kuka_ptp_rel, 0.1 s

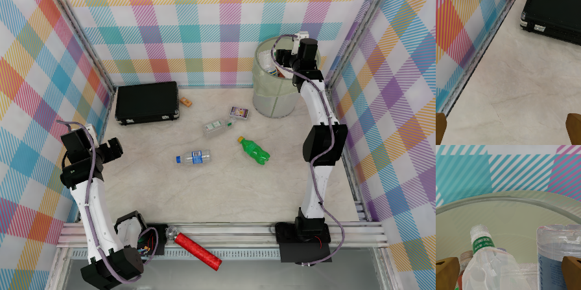R joints 1 127 125 -16 0 -1, 658 -293 304, 95 1 -32, 1 -100 1, 79. L joints 25 50 59 -53 1 0, 235 415 253, 65 30 -70, 42 -91 0, 92. Camera -159 -1 970, 50 1 -87, 0 -100 -2

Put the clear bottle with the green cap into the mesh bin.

R: PTP_REL {A1 -0.03, A2 0.08, A3 0.04, A4 0.13, A5 0.00, A6 -0.10}
R: GRIP(79.6)
L: GRIP(92.2)
